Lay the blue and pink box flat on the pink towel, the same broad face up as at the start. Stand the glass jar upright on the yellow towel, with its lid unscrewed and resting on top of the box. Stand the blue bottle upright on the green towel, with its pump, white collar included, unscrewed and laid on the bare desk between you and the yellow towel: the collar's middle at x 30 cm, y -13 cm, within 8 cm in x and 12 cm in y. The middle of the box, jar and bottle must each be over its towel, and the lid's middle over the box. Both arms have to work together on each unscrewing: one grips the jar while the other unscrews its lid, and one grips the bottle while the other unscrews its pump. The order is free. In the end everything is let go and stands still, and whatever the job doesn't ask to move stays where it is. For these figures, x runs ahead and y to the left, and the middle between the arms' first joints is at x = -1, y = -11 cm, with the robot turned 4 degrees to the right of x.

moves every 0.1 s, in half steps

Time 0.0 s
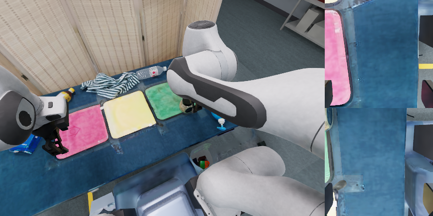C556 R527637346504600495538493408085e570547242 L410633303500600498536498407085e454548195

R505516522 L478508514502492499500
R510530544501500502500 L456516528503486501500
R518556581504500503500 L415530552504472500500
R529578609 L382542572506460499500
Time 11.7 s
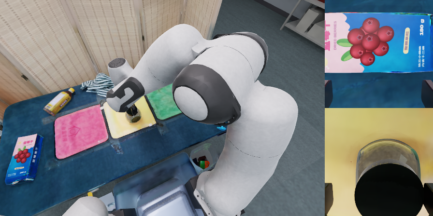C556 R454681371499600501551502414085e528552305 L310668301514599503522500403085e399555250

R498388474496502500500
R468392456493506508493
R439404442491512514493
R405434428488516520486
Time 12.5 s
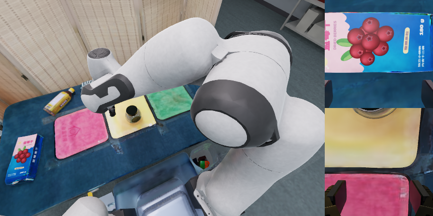C556 R432660353481598499538506408059e531547295 L310668301514599503522500403085e399555250

R350492435486524530491
R345504435486524528485
R343514434486522528492
R343526434485522526485
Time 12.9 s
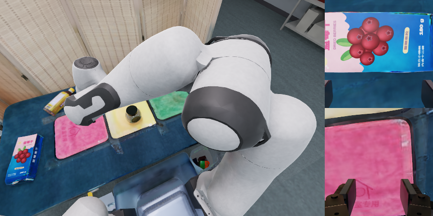C556 R412658342467594498526507404042e526549295 L310668301513599503522500403085e399555250

R343534434486522525492
R344544436486520525485
R344552436486520525492
R346562437487518523486
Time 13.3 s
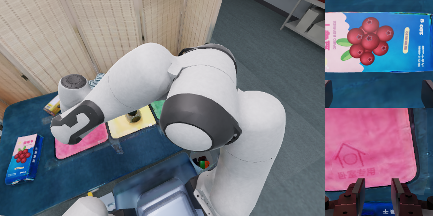C556 R392662331455589498517507402026e516555297 L310668301513599503522500403085e399555250

R347570439486518521493
R349574442488518520486
R349578447490518519492
R350580448490516519486
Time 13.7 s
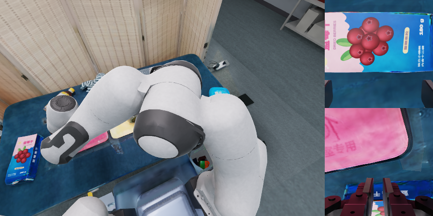C556 R374671319447585498509503400010e503565297 L310668301514599503522500403085e399555250

R350580448492516520493
R367570460493514517491
R385562471494514514500
R418544491494510510500
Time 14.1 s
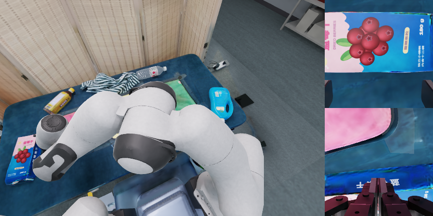C556 R358680310441580499503502400001e491577293 L310668301514599503522500403085e399555250

R445528507495508507500
R464516517496506505500
R475510520497506504500
R479510516496504502499
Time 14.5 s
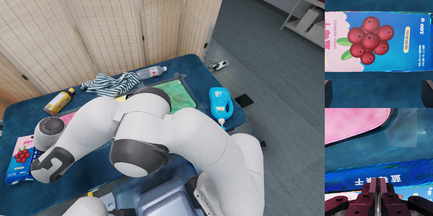C556 R355681310439579500502502400001e489581293 L309668301513599503522500403085e398555250

R482512512
R484514508
R489512506
R495508503
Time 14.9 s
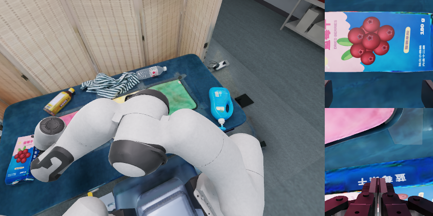C556 R353683312438579500500501400001e487583293 L309668301513599503523500403085e398555250

hold
hold
R504496498
R504496498
